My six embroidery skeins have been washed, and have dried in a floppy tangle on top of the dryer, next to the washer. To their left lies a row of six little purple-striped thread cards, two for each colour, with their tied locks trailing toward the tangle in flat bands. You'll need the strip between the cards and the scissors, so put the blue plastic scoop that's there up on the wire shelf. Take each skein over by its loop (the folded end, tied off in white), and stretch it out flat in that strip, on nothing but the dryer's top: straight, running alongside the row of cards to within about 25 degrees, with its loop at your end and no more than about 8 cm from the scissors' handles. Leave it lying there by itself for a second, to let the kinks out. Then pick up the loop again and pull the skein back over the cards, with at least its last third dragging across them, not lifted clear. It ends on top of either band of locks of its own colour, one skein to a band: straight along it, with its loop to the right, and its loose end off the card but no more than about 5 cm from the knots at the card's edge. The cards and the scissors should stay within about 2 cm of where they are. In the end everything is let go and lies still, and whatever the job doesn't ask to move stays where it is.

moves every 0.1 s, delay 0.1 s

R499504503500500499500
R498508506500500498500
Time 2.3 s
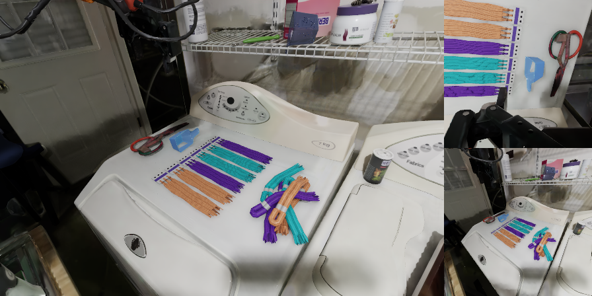C535 R458530379488596526418476552088e374466284

R496519513499500495500
R494528520499501492500
R490542529498502488500
R487552534497502485500
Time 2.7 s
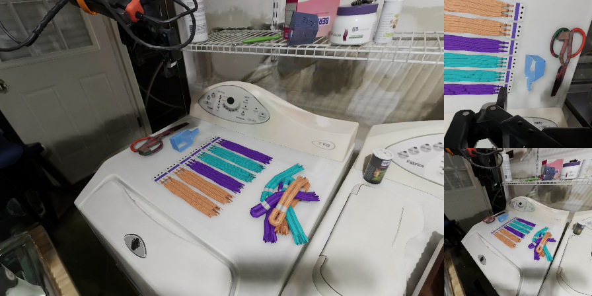C535 R457535383491596526417479551088e374466285

R484560539496502483500
R483565542496502481500
R484567543496503481500
R485567544496503481500
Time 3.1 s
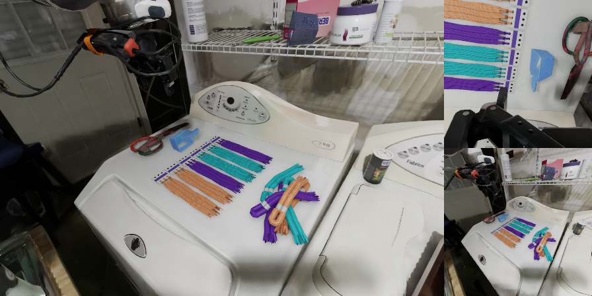C535 R452553395507597523415494553088e373466289

R486565543497503481500
R489562542498502482500
R492553537499502485500
R495545532499502488500
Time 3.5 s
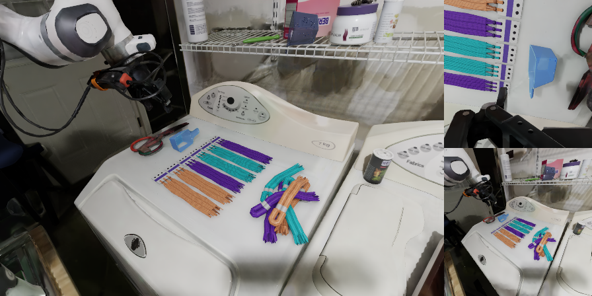C535 R446572408526595518417513554088e377466300

R499531524500502491500
R503520519500502493500
R506508514501502495500
R507500511501501497500
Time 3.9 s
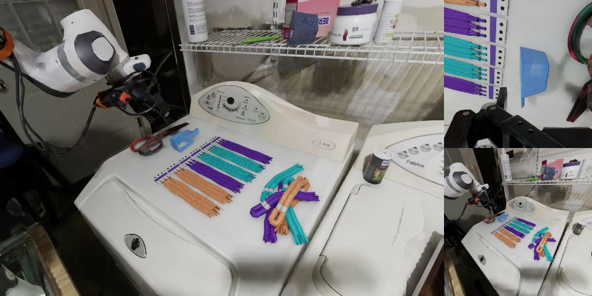C535 R443584414534593516419521554088e382467308

R507497508
R507496506
R506496505
R506497505
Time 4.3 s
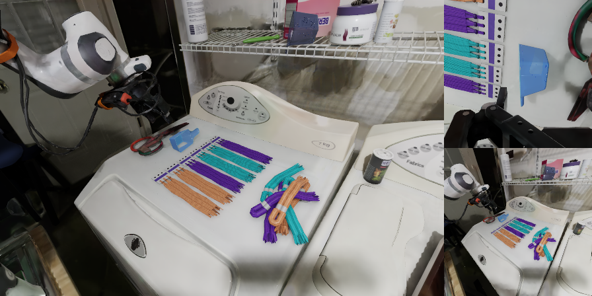C535 R443584415535592516419521555088e383467309

R505498504
R503499503
R501500502
hold
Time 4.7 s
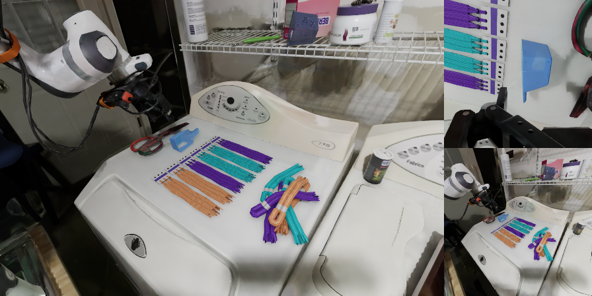C535 R445583416536592517419522555088e383467310

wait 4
R502504500
R504509501
R509520503500501500494
R513530505500501500494
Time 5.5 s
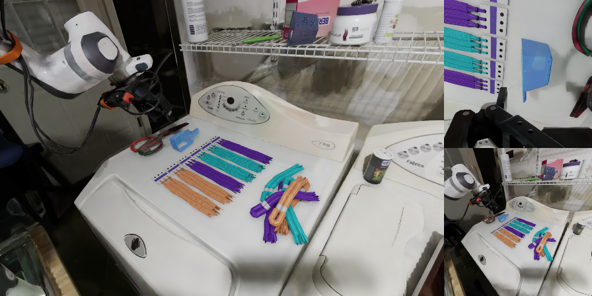C535 R445584416537591517420522555087e384468311

R515536507500501501494
R517539508
R517537509
R516534509
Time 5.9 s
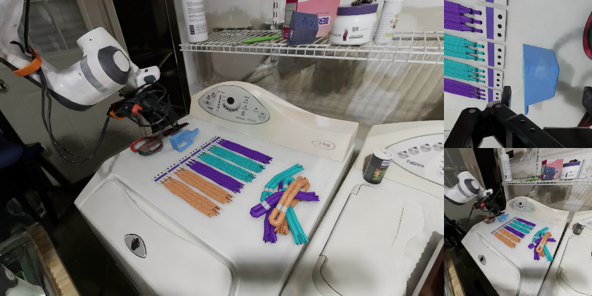C535 R449594417537591516420522556080e390470316

R513526508
R510519507
R506510505500500499460
R504504503500500499460
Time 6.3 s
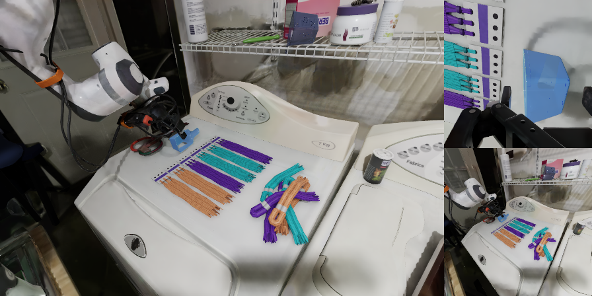C535 R452602419536592516420522556079e396473322

R502500502500500499460
R502499501500500499460
R501499501500500499460
R501499500500500500460
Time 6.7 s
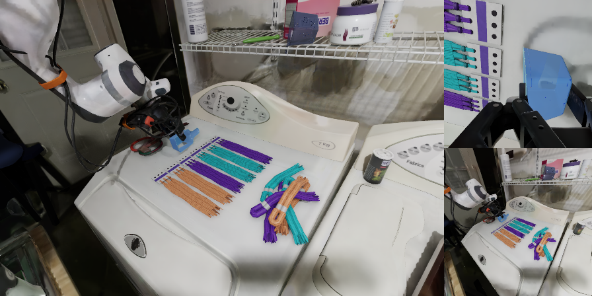C535 R453603419537592516420522556046e397474323

R500500500500500500460
R500500500500500500460
R500494501500500500460
R500487501
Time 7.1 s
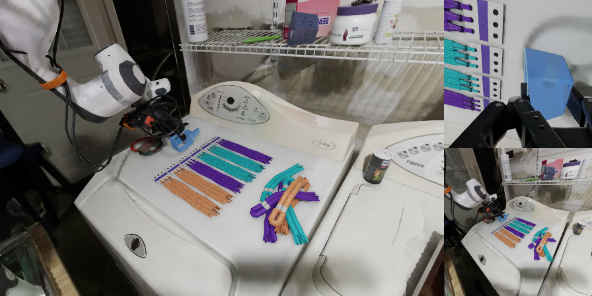C535 R453603420537591516420522556045e396474323

R501471502
R502457501
R501445500
R500439497
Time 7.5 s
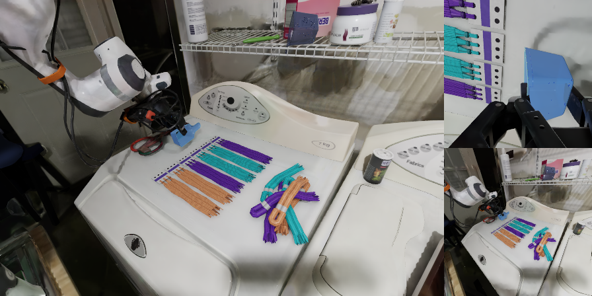C535 R455597422537591518420521557045e395473321

R498448494
R496460492497499501490
R495477491497499501490
R495490490497499502490
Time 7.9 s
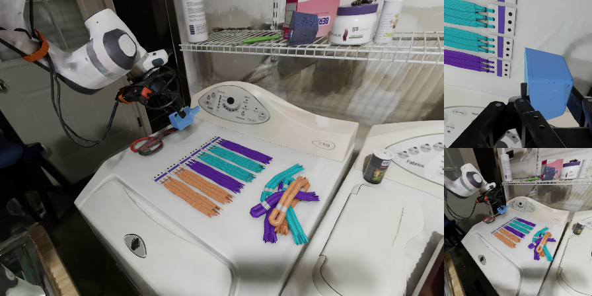C535 R456582424538590519421522557045e390470316

R495497491496499502490
R494500491496499502490
R494499491497499502490
R494499492497499502490
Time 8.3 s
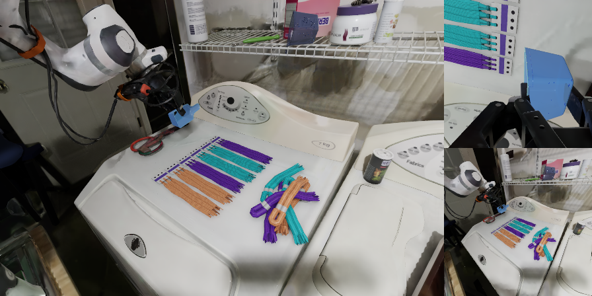C535 R456580423538590519420522556045e389469315

R495498493
R497498494
R499498495
R500499496
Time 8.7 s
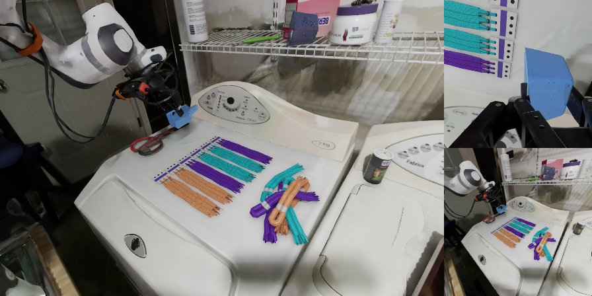C535 R454580422537591517420522555045e388469315

R500500497
R500501498
hold
hold
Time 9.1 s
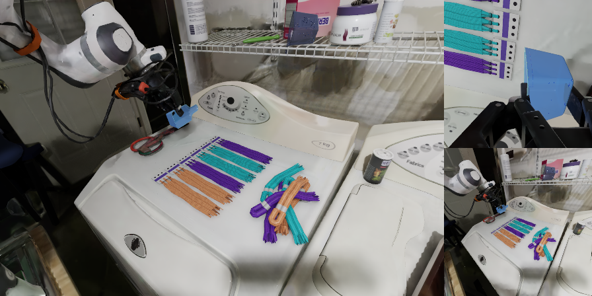C535 R455580421537592517420522555045e388469314

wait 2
R502491502
R503482503
R508459505502500500490
R513439506
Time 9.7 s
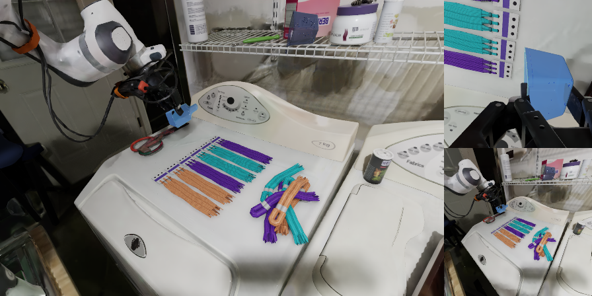C535 R455578421536592517419521555045e387469313

R517422508502500499490
R519413509
R519411510502500499490
R520412510502500499490
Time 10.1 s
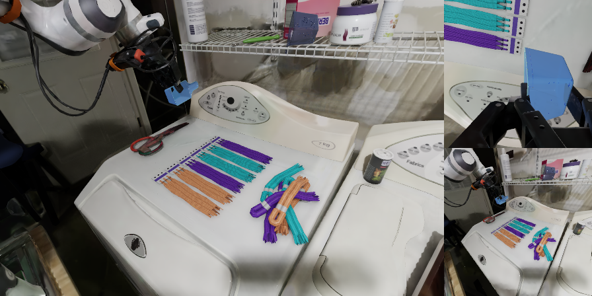C535 R458556423537591520420520556045e382467308

R522415512502499499490
R524418514502499500490
R531428524502500500490
R538437532502500500490
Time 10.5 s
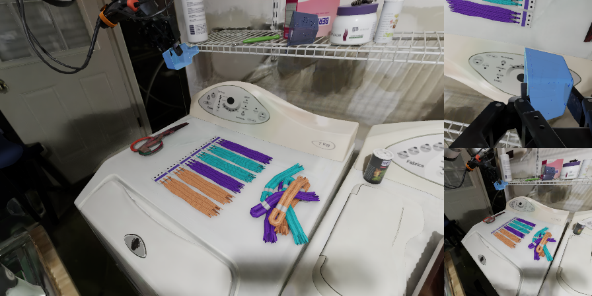C535 R463529425538589523420520556045e380466305

R548459546502500501490
R556479558502500501490
R562497567502500502490
R566507572502500501490
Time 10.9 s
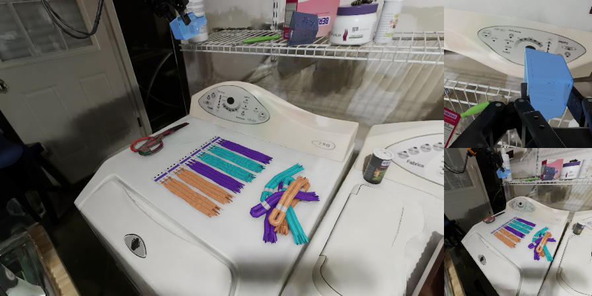C535 R472514433539588527419519556045e386469312

R567510573
R567509572501500500490
R562511567501500499490
R558514563
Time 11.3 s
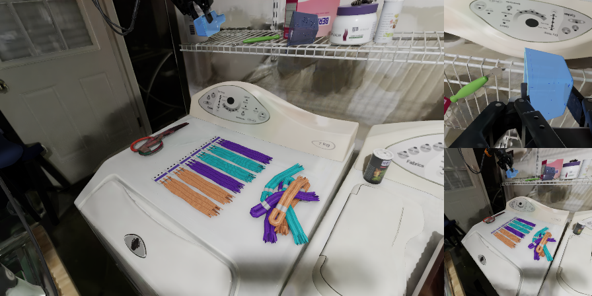C535 R487515450537588530418515556045e401478328

R547520551501501497490
R538522542501502496490
R527517528501502496490
R519514517499502496490
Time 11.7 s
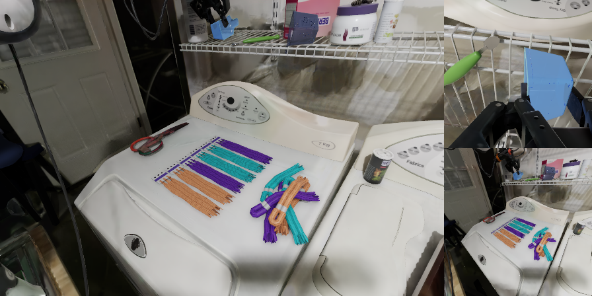C535 R498521462535588532418513555045e412492342

R513509510498502496490
R510506506498502496490
R509505504497502496490
R508506503497502496490
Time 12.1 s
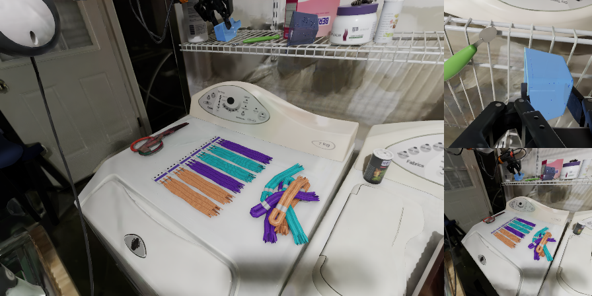C535 R500522465535588533418512555045e414497345

R509507503497502496490
R509508503497502496490
R508507504498501496490
R506503503499501497490
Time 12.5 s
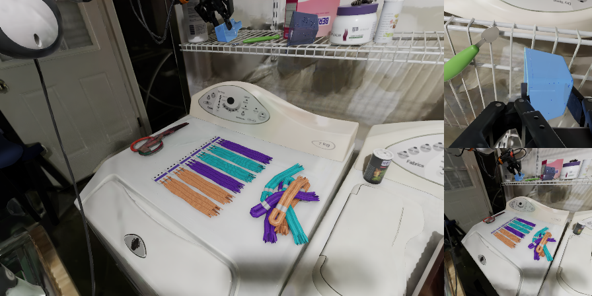C535 R501523465537588531418515555045e414498346

R504499502
R502496500
R501497499
R500499498
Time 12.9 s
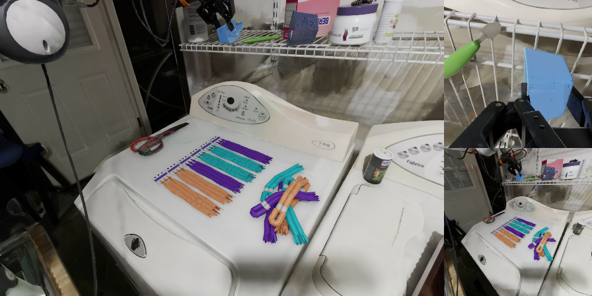C535 R502524466539587530419517555045e414500348

R499500499
R498501499
R498501499
R498501499
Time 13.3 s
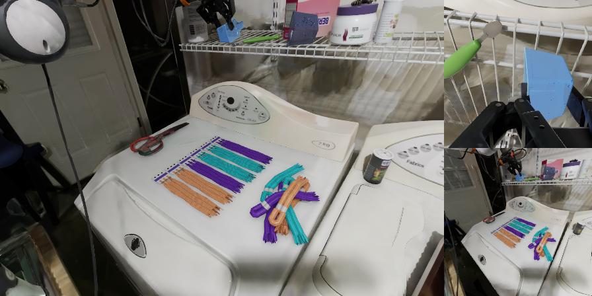C535 R502524466539587531419517556045e414500348

R498501499
R499501499
R499501499
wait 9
R499499499500500500531
R499499499500500500531
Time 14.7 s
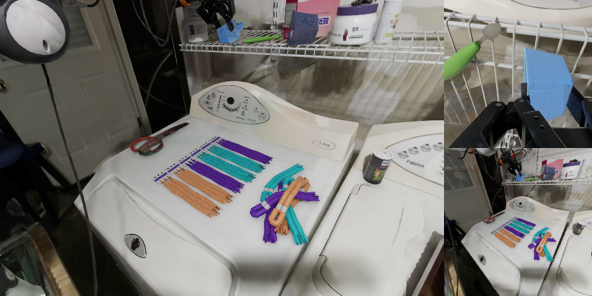C535 R502524466539587530419517556045e414500348

R499499499500500500531
R499499499500500500524
R498497499500500500515
R497494498501500500506
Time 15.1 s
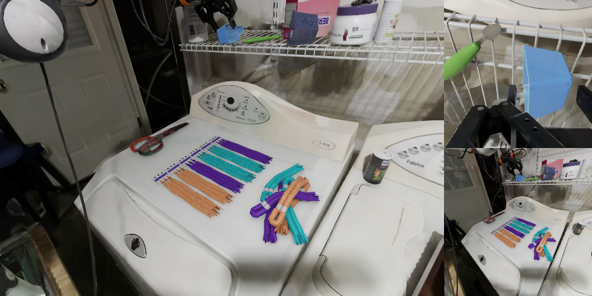C535 R502524466539587530419517556073e414499348

R493487492
R489481487
R482476476
R477473467
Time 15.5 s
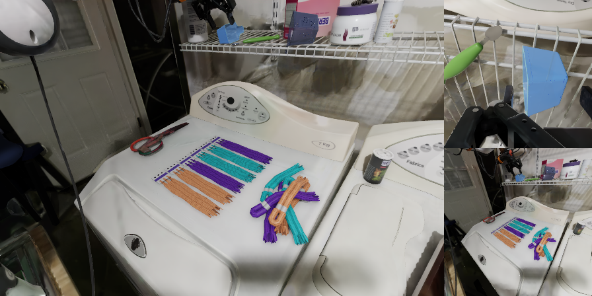C535 R500520464539587530419517556076e412495345

R473481452500500501500
R470490441
R474507430499501504500
R478521422499501505500
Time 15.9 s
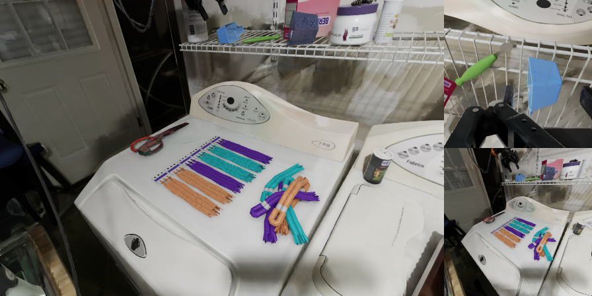C535 R494513452540587529419518556076e405483333

R488535418498502506500
R497543418497501506500
R506547420497501506494
R512548424497501506494
